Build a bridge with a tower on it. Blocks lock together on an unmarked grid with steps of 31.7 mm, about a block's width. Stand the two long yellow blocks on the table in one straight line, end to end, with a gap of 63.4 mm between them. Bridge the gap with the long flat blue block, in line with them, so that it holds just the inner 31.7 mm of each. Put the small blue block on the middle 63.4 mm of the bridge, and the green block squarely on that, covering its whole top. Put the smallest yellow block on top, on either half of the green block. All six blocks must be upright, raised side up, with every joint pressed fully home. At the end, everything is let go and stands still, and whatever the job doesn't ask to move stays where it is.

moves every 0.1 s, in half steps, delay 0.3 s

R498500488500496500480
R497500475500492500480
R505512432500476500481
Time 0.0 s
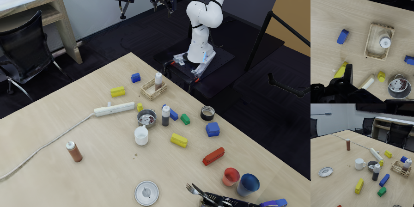C549 R509649537495600507581508442088e606596606

R514522393500462500500
R522556358498450498500
R528588340499444496500
R528618342499442494500
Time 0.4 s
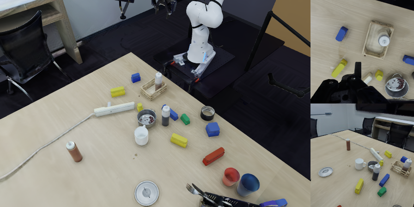C549 R509650534493600507584509447068e605595605

R529636348501444492500
R529642354501446492500
R528642356499446492500
R528642356499446492500
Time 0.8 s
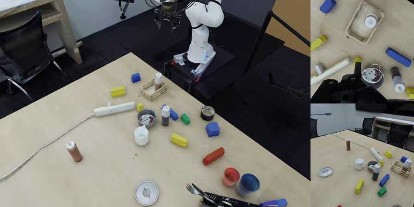C549 R513662511491600504596510472068e596591601

R528640356499448492500
R528640356499448492500
R529640354501448492500
R527638350501446492500
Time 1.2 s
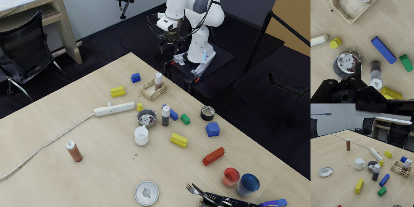C549 R518683490492600502600508500068e584587588

R526638344501446492500
R524640342501448492500
R522642342501448492500
R520644341503448492500
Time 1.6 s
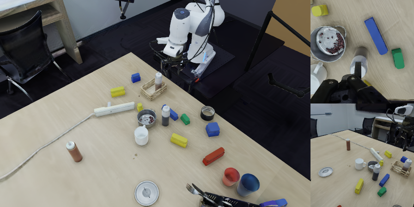C549 R523704471494600500596506528068e572586568

R518644341503446494500
R515644337502444496500
R515642335500444498500
R517636333500444498500
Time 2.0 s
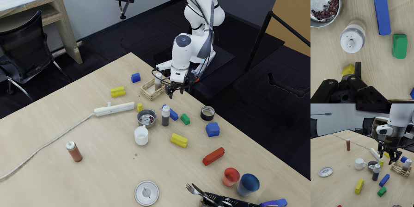C549 R528725451498600500585502552068e561594545

R517630331500444498500
R515606353500450500500
R510586376502458500500
R503552416502472500500
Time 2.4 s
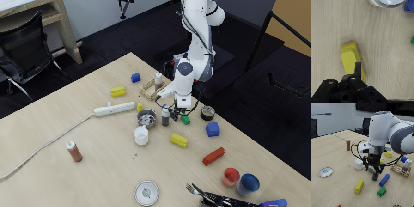C549 R532746430500600500567500574068e553611524

R499526447502482500500
R494504471502490500500
R494494485502494502500
R495490491
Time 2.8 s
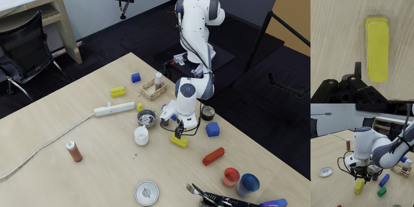C549 R535760414501600500551500586068e551627511

R497492494
R497494496
R497494496
R499496496
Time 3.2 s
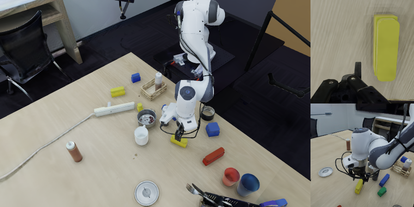C549 R535760412500600500549500587068e550630510

R499498496
hold
hold
R500504500
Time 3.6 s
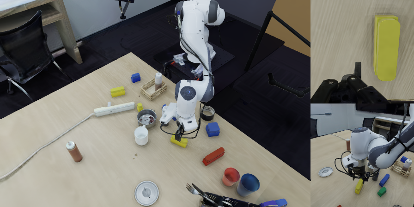C549 R535759411500600501548500587068e550630510

hold
hold
hold
R496506503
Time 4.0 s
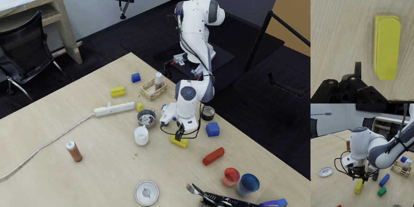C549 R535759411500600501548500588068e550630510

R493510507498498500500
R493532507
R493554507
R493570505
R494580501
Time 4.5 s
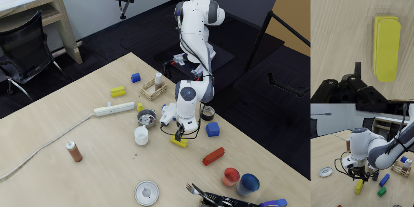C549 R534761411500600501548499588068e550631509

R494570501
R492556499
R492534499
R490516499
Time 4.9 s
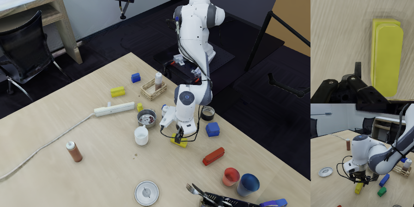C549 R535770413500600501547498588068e549635508

R490504499
R490498499
R490496499
R490496501
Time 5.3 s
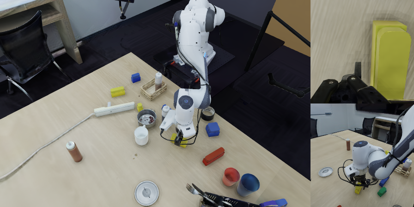C549 R535776413501600501547498588068e548640506

R490498501
R492498503
R496498503
R499498504
R503498504
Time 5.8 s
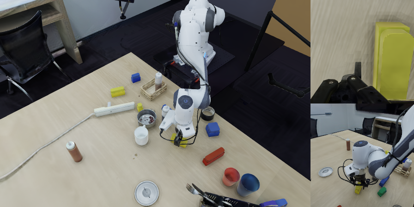C549 R534776413500600500547500588068e548640506

R503498506
R503498506
R503498504
R501496504
R500494502
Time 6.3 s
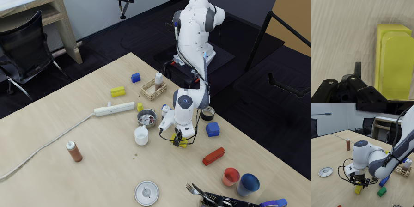C549 R534776413500600500547500588068e548640506

R500494502
R500494502
R500494502
R500496502
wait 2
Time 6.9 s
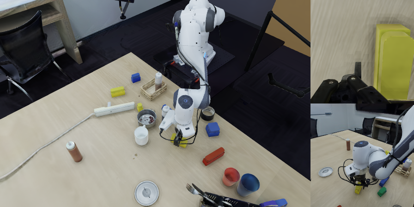C549 R534776413500600500547500588068e549640506

hold
hold
R502500500500502498460
R502500500500502498460
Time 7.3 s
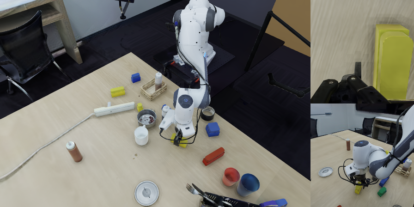C549 R534776413500600500547500588068e549639506

R502500500500500498460
R502500500500500498460
R502498500500500498466
R502498500500500498469
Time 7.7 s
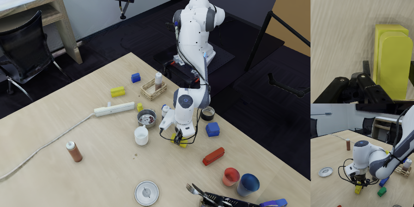C549 R534776413500600500547500588042e549639506

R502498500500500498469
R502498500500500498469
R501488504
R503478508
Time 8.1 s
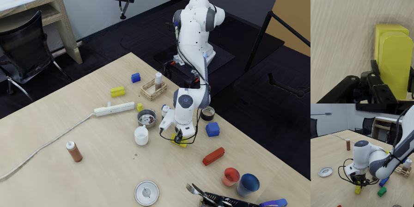C549 R534776413500600500547500588032e549638506

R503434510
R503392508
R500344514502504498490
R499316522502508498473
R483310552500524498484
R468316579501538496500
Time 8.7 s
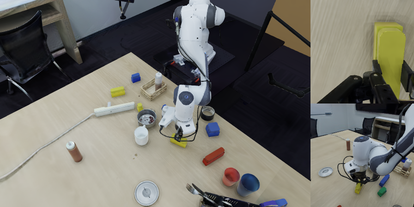C549 R533767413499600500547501588022e549633509

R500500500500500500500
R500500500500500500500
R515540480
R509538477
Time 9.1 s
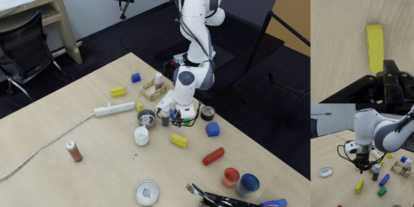C549 R529740417498600500556501583000e551617518

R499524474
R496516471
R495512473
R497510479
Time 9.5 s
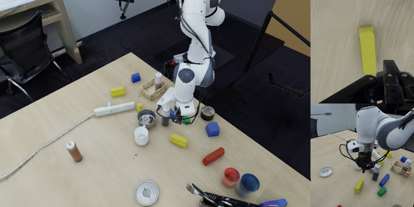C549 R531741420499600502556499583000e551615520

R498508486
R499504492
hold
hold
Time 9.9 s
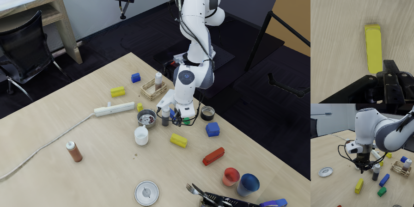C549 R530742417499600501555500584000e551617518

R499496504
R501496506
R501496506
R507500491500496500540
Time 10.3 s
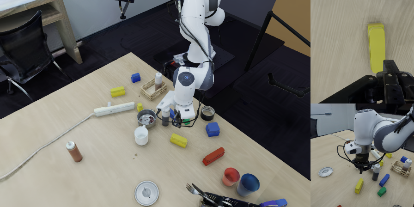C549 R530743415499600500555501584000e551618517

R511502475500492500540
R521512458500486500540
R529526445502480500540
R524542457502482498540
R514552468502486498528
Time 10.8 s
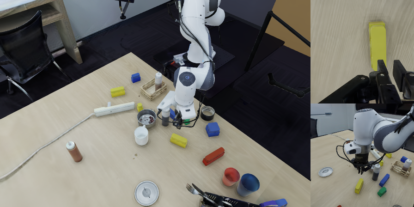C549 R531742414498600499554501584021e551619517

R502556482502492498515
R495554491502494498500
R493550491
R493548491
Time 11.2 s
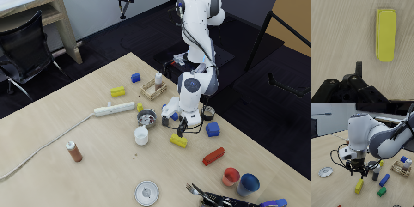C549 R535747409498600500548501587067e552624513

R493548491
R493550493
R491552493
R491552493
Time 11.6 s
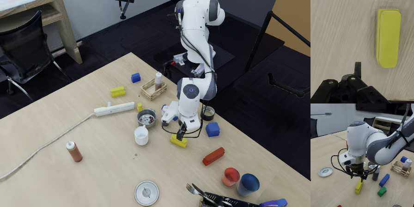C549 R536754408499600501548500588068e551629510

R491552493496496499500
R491550493
R491550493
R491550495
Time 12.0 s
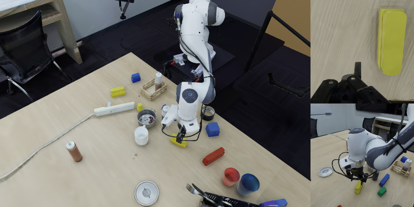C549 R536761408499600501548500588068e550633508

R489550493
R489552493
R489552493
R491550493
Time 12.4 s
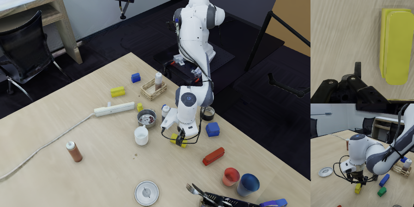C549 R536768408500600500548500588068e549637507

R493546493
R493542495
R492534497
R492526499
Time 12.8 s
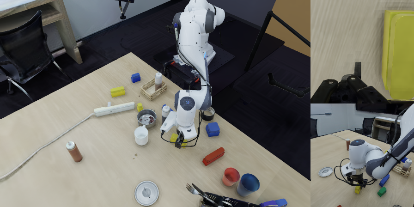C549 R536775408500600500548500588068e548642505

R492516499
R492510499
R490506499
R490506497
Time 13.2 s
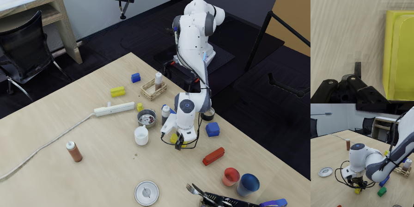C549 R536779408500600500548500588068e548645504

R490506499
R492506497
R494504497
R496504498
hold
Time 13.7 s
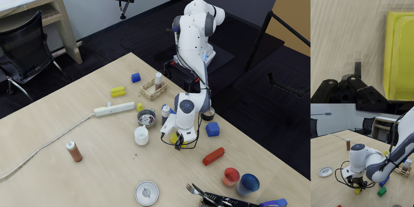C549 R536780408500600499548501588068e548645504

hold
hold
hold
hold
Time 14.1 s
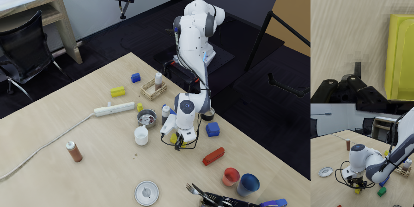C549 R535780408499600499546501589068e549646504

hold
R497490510
R492482517
R492452519
R494422519
R496402520
R501392526
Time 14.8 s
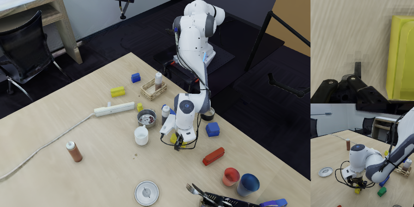C549 R534780408499600499546502589068e549645504

R506412531505500495500
R512436530505500493500
R514462532505500493500
R516478530505502493500
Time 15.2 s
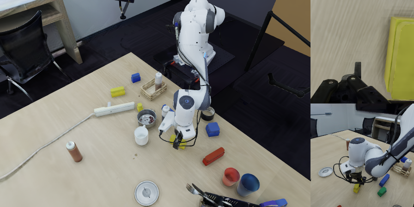C549 R531770406497600497546504589068e549641506

R516486530505502493500
R514486530505502493500
R515484528505502495500
R515484526505502495500
